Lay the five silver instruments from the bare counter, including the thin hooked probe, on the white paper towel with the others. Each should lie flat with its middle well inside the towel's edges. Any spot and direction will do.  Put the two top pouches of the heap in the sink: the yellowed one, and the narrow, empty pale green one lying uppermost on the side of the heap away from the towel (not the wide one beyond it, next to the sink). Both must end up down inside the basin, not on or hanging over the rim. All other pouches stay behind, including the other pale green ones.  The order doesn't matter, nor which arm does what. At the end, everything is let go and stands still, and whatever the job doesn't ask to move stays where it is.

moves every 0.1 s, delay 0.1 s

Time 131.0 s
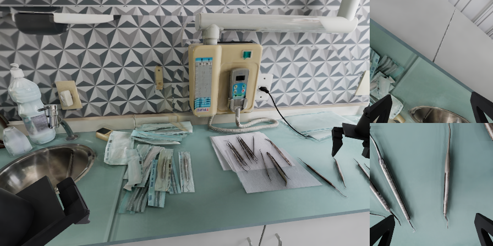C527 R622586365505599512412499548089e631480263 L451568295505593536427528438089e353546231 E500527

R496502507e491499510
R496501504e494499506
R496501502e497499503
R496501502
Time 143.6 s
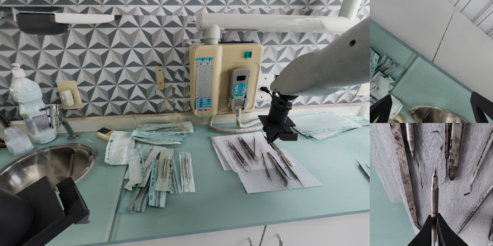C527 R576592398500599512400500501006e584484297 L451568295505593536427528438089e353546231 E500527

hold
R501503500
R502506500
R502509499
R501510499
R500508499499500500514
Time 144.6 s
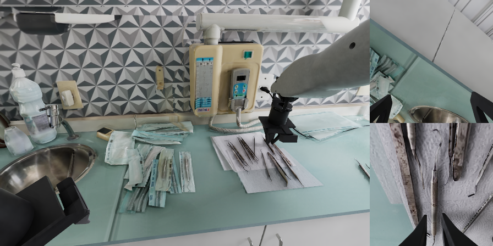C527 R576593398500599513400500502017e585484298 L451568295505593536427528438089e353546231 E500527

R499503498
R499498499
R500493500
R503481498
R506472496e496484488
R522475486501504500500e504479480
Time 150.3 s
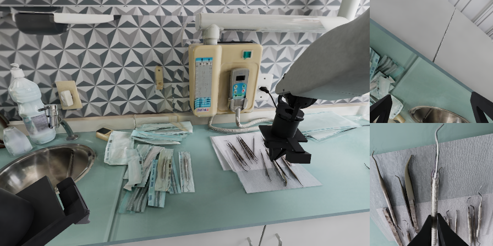C527 R558584363499599512400498504006e575461274 L450568295505593536427528438089e353546231 E500527

R473520502500496499495e500511517
R486520500e514512516
R497516500
R508509501
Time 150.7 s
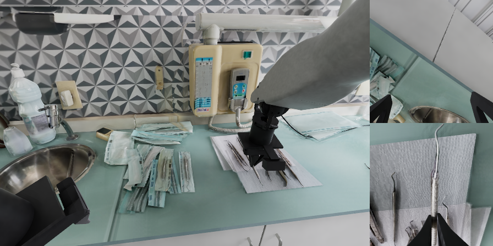C527 R549591364499599512400499499006e573464278 L450568295505593536427528438089e353546231 E500527

R502504500
hold
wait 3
R500502500
R499503500
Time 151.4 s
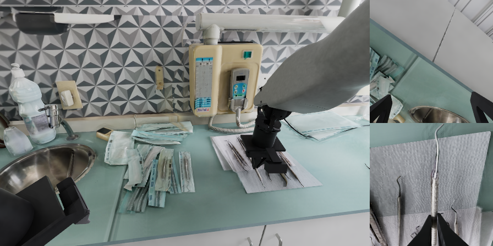C527 R550592364500599512400500500006e575465280 L451568295505593536427528438089e353546231 E500527

R499505500
R500506499e513505505
R500505499500500500514e513505505
R500503499499501501512
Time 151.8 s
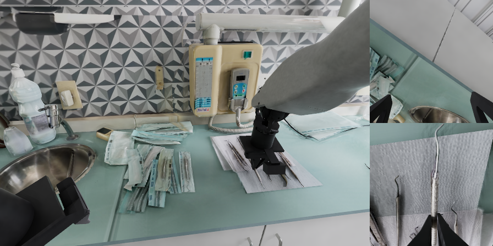C527 R549593364500599513400500499007e576466280 L451568295505593536427528438089e353546231 E500527

R504501500500501500509
hold
hold
hold
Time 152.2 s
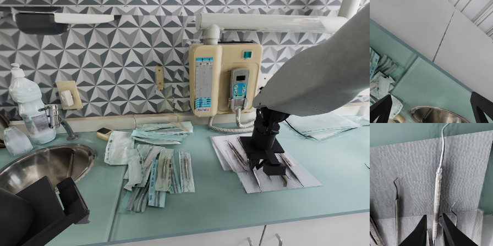C527 R550593364500599513400500500017e577466280 L451568295505593536427528438089e353546231 E500527

R500496499
R500491500
R506480499
R511470499e516490483
R533476497501503500500e531492481
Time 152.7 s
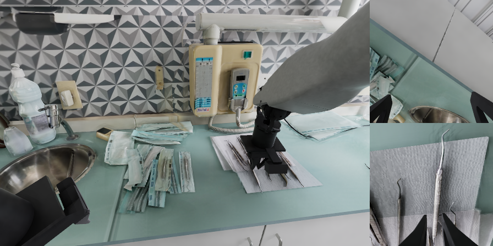C527 R551588362501599511400501499017e581465278 L451568295505593536427528438089e353546231 E500527

R553488495501506501500
R568497491500507501500
R566500488500506501500
R564499489500506501505
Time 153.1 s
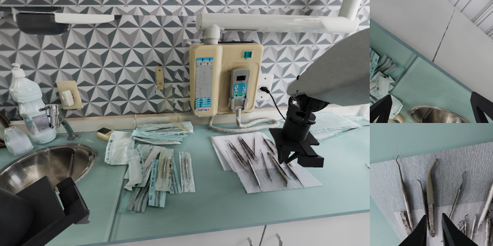C527 R576586360502599512400502508017e595464271 L451568295505593536427528438089e353546231 E500527

R564496490500506501505
R565497490500506502505
R565497490501506502500e545509477
R565497491501507502500
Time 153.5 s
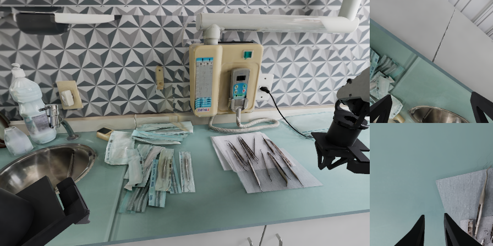C527 R603586355504599511401502516022e610466263 L451568295505593536427528438089e353546231 E500527

R564497492501507502500
R562498493501506501500
R559499493501505501500
R545506494501504501505
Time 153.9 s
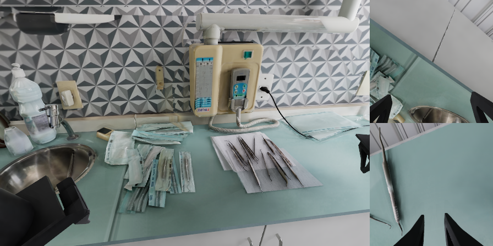C527 R629586351504599511403502524022e623470256 L451568295505593536427528438089e353546231 E500527

R533512496501504501505e511507499
R516514498e499503506
R506512500
R499506502
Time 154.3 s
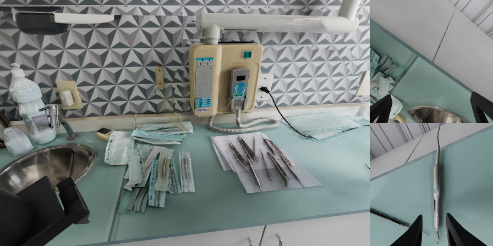C527 R639591349503599511404500528026e628473255 L451568295505593536427528438089e353546231 E500527

R500502501
hold
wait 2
R499503502500499500500
R499507503
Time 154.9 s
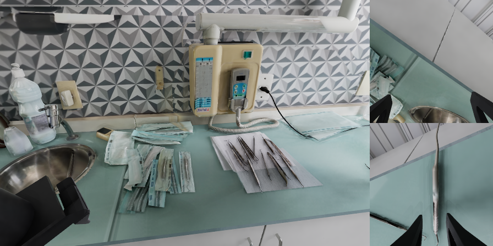C527 R638591350504599511404501527026e628473256 L451568295505593536427528438089e353546231 E500527

R499509502
R500509500e492499509
R501508500e490497509
R502507499
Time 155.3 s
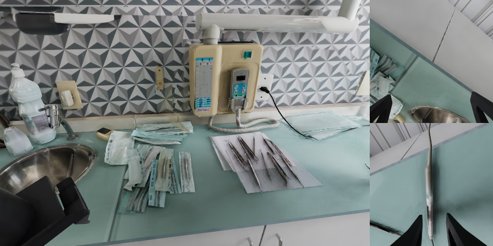C527 R638595350502599512404499527026e627474258 L451568295505593536427528438089e353546231 E500527

R501503500500499499474
R500501500500499500474
R500500499500500500488
hold
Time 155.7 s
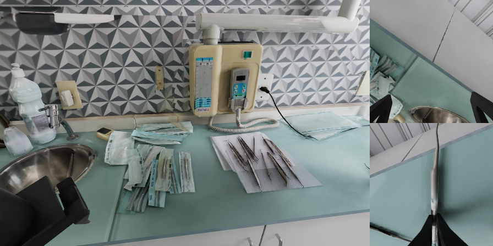C527 R638595351504599512403501526006e626473260 L451568295505593536427528438089e353546231 E500527

R500500500500500500495
R500500500500500500495
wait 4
R500495500
R500490500
R498479500
R495469502e480482493
R476470507e466478501
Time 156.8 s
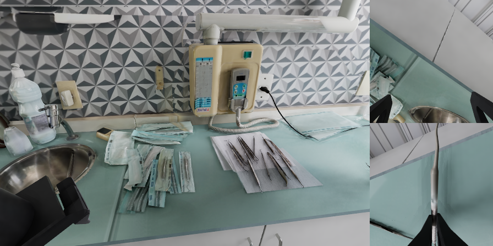C527 R637591350502599511403500526006e622471259 L451568295505593536427528438089e353546231 E500527

R457477512
R440488513
R437496511
R438501511
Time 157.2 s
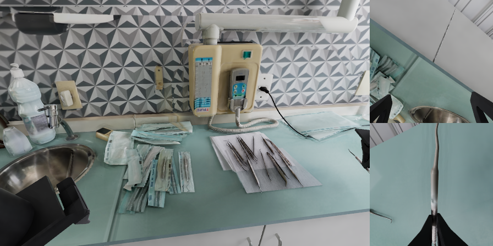C527 R617583356503599513404499526006e607464263 L451568295505593536427528438089e353546231 E500527

R437503511
R438502511499498499495
R438501511
R438501512
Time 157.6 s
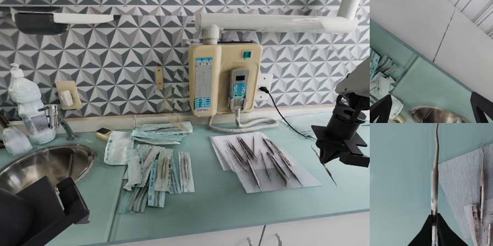C527 R590584361502599512403499525006e589461270 L451568295505593536427528438089e353546231 E500527

R438501513
R441502513e472504513
R446503512e484506513
R461512508
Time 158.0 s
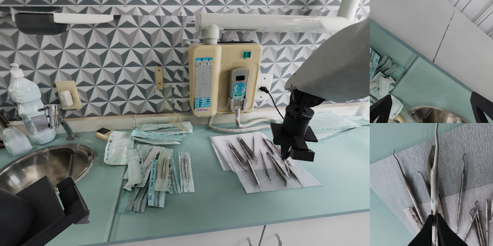C527 R563584366502599512403499524006e576462275 L450568295505593536427528438089e353546231 E500527

R480520505
R490520502e508511515
R494517500e517510512
R499508500
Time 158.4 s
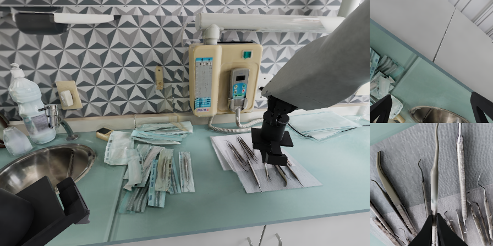C527 R556591367502599512403499524006e575465280 L450568295505593536427528438089e353546231 E500527

R507503500
hold
hold
hold
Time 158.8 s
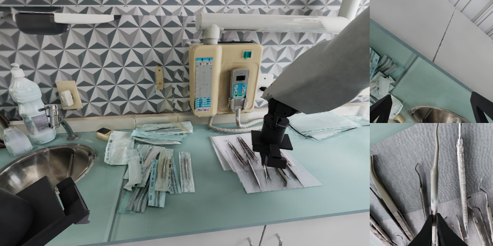C527 R559592367503599512403500525006e578467281 L451568295505593536427528438089e353546231 E500527

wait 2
R499502500
R498504500
R498505500
R499507500e510505505
R499505500500499500514e510504504
R500503500500500501512
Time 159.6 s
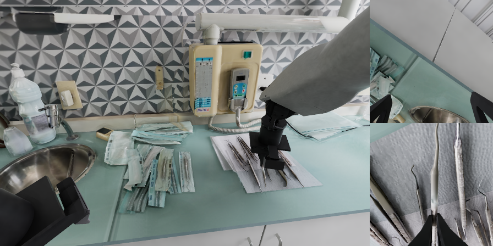C527 R556593368503599512403500524007e578467282 L451568295505593536427528438089e353546231 E500527

R503501500500500500510
hold
hold
hold
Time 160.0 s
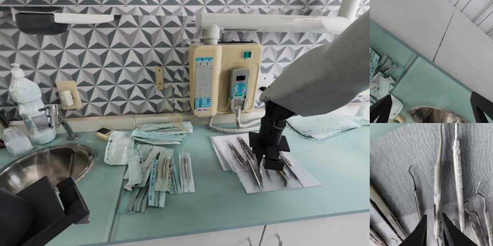C527 R557593368503599512403500524016e580467282 L451568295505593536427528438089e353546231 E500527

R500495500
R500490500
R506480499500499500500
R512471498500498500500
R534477496501493500500e543495481
R553488493501487500500e565503481
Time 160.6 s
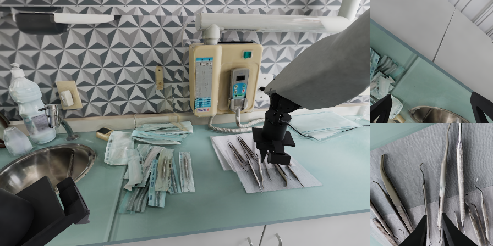C527 R562585367504599512402502519016e586466278 L451568295505593536427528438089e353546231 E500527

R569497488500484501500e584512478
R580501483499482501500e593519473
R586500483500479502505e599526466
R593498482500477502505e604533458
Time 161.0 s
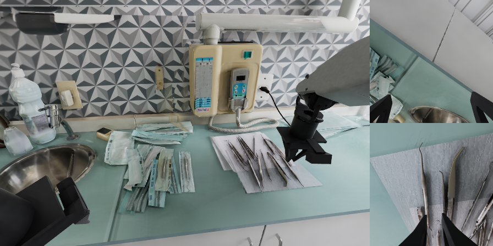C527 R581586364502599512400502502018e606469272 L451568295505593536427528438089e353546231 E500527

R602499480500475502500e607542452
R611501477500474501500e603545448
R620502475499472501500e595545445
R626503473499471500500e585544444
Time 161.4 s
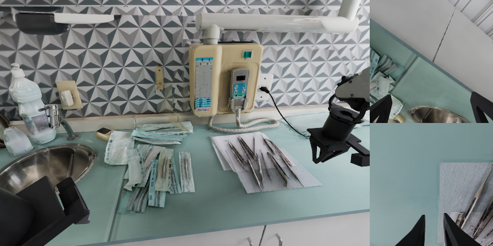C527 R601585361498599513402500482020e625475263 L451568295505593536427528438089e353546231 E500527

R631502472499470500505e570536447
R635503469498469499505e552526454
R637504466497468499500e537517462
R637505464496468498500e528513470
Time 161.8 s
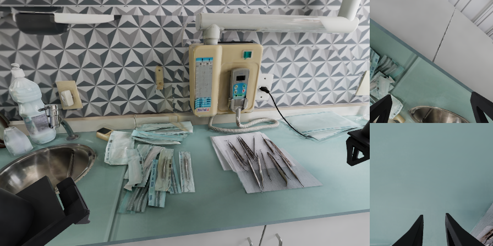C527 R625585359494599516407500462025e637481255 L451568295505593536427528438089e353546231 E500527

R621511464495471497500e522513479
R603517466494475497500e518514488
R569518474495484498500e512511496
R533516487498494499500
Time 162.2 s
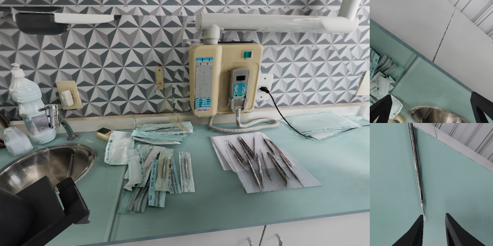C527 R660589349494599510420502440025e643484250 L451568295505593536427528438089e353546231 E500527

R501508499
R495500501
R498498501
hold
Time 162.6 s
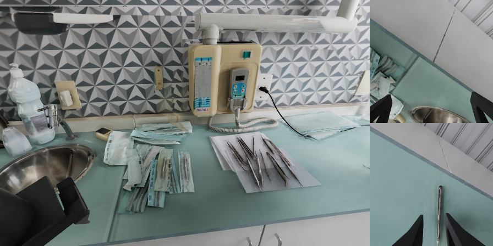C527 R660592348493599510422500438025e645486250 L451568295505593536427528438089e353546231 E500527

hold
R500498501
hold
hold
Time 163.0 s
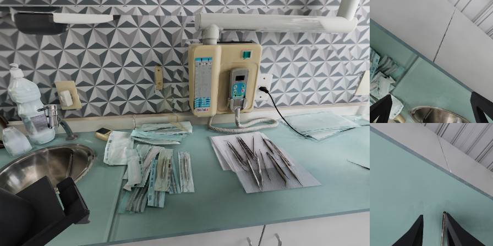C527 R660592348493599510422501438025e644486250 L451568295505593536427528438089e353546231 E500527

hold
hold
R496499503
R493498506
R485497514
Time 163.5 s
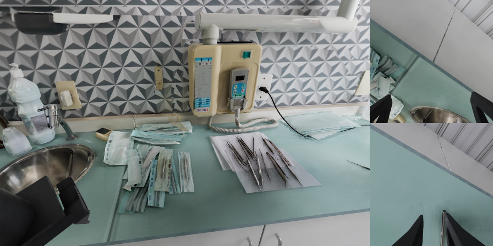C527 R658591349492599510422500438025e643485251 L451568295505593536427528438089e353546231 E500527

R479496519
R475498521e483495524
R477501521e482495525
R485505515
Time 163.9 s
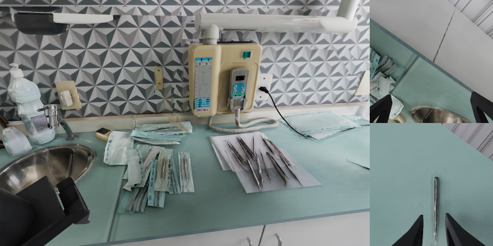C527 R648589358492599510422500438025e640485257 L451568295505593536427528438089e353546231 E500527

R492508508
R500507501
R503505499
R502502500
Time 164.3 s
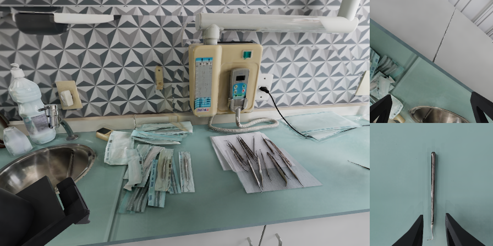C527 R645591360493599510422500437025e637484261 L451568295505593536427528438089e353546231 E500527

R502501500
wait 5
R502502498
R504503496500501500500
R504507495
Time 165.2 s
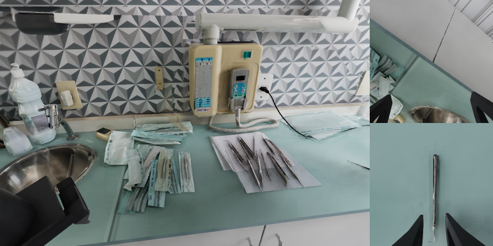C527 R647592360493599510422501438025e638485260 L451568295505593536427528438089e353546231 E500527

R503509497
R500509498
R499508499
R498507499
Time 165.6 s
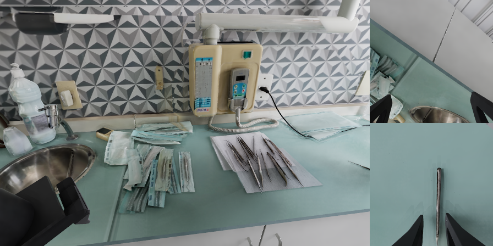C527 R648595359493599510421501439025e639486260 L451568295505593536427528438089e353546231 E500527

R498506499
R499503499500500500476
R499501500500500500476
R498500500500500501489
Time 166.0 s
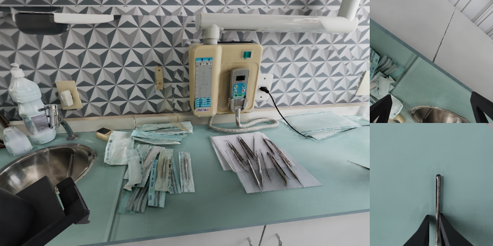C527 R649596359494599511421502439003e640487261 L451568295505593536427528438089e353546231 E500527

R498500500
Re497498503
R498501499
hold
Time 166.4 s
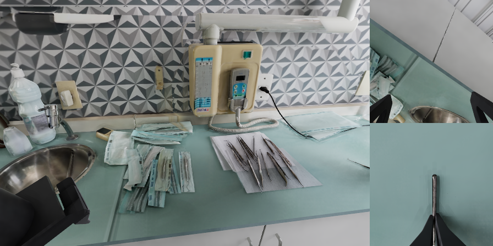C527 R648596359493599511421501439003e639487261 L451568295505593536427528438089e353546231 E500527

hold
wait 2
R500496499
R500492499
R499480501
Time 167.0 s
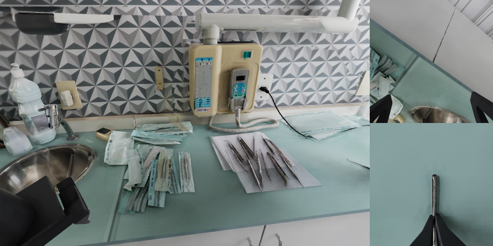C527 R648596358492599510421500439003e638486261 L451568295505593536427528438089e353546231 E500527

R498470502
R483466513501505499498
R468469522502511498498
R452481528501514499498
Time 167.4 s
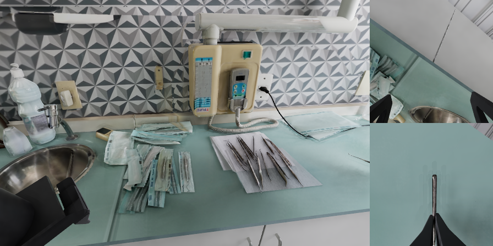C527 R642587362493599510416500446003e634482262 L451568295505593536427528438089e353546231 E500527

R446492527500516499498e460484528
R445501526499517499498e450483535
R443501528499519497498e440482538
R434499531499519498498e433484539
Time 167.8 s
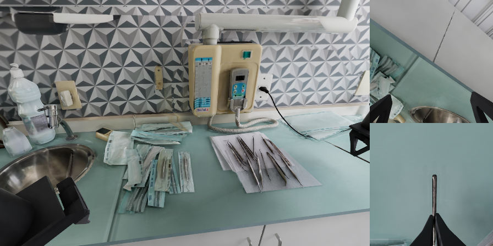C527 R622585372495599512406499467003e621477271 L451568295505593536427528438089e353546231 E500527

R430497533499519498498e425487539
R430498534499520498498e416490539
R426498537499521498498e408495539
R420498540500523498498e399500539
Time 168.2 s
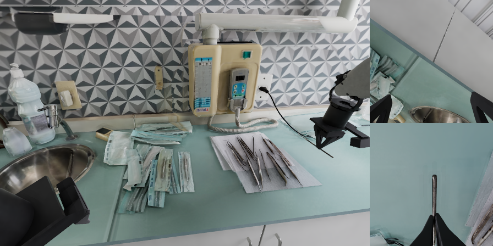C527 R602585381497599512401498486003e601474282 L451568295505593536427528438089e353546231 E500527

R414499542500525498498e394507538
R411501543500525498498e398514536
R407503543499525499498e403520534
R417512536499521499498e423524531
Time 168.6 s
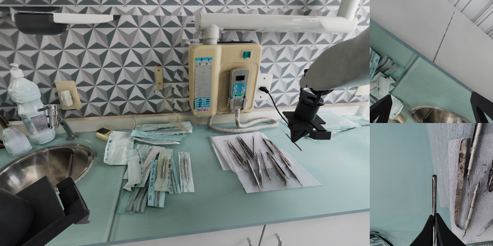C527 R586584391501599513400500508003e580476290 L451568295505593536427528438089e353546231 E500527

R429521529499516499498e444526528
R449524518499510500498e471522521
R471522508499504500498e496516514
R493509502
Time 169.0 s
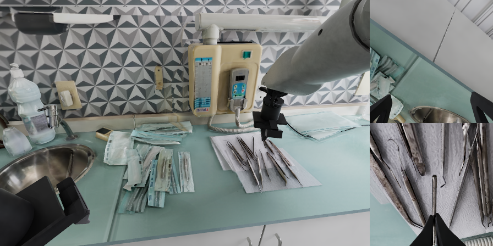C527 R564592398502599512402499521003e567481297 L450568295505593536427528438089e353546231 E500527

R511498502
R508493504
R501493503
R500493503
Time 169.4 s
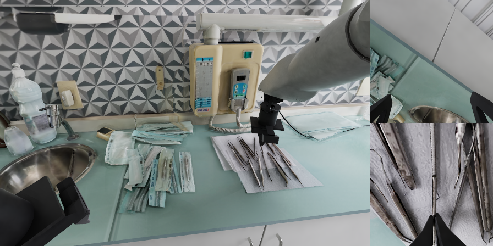C527 R568594398503599511403500523003e569483299 L451568295505593536427528438089e353546231 E500527

R500494503
R500495502
R500497501
hold
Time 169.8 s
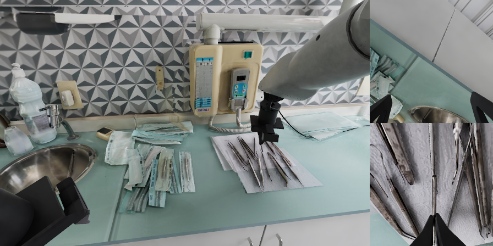C527 R568593398503599512403500523003e569483299 L451568295505593536427528438089e353546231 E500527

hold
hold
R503501499500495500498
R506502499500490500498
R506505498500494501498e531504501
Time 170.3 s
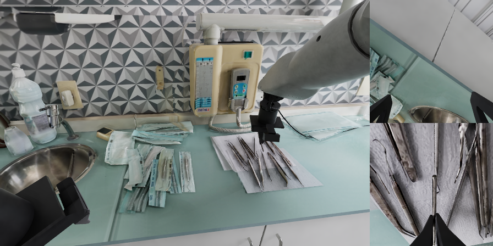C527 R568593399503599513401501515003e572483299 L451568295505593536427528438089e353546231 E500527

R505507498e527505502
R504506498499501502515
R504504499499501501515
R499502499500500500512
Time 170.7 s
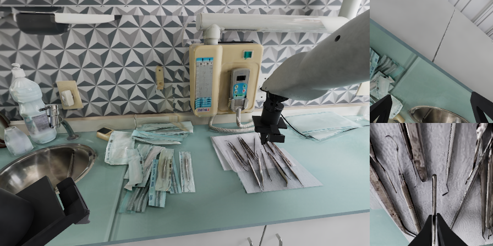C527 R571593398502599513401500515016e579484298 L451568295505593536427528438089e353546231 E500527

R498503499
R498502499
R499502499
R499502499
R499498499
R499494500
R499482499 L501501505499501500500
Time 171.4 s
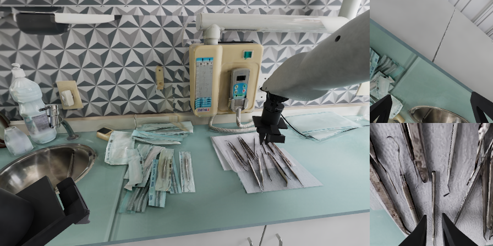C527 R570593398502599513401500514017e579483298 L451568295505593536427528438089e353545231 E500527

R500473498e510490490 L502501509499502501500
R499463487500500500506e513479479 L504504521497506502500
R498460476501501502506 L506506530495508503500
R503458462501501500511 L509510543492511504490
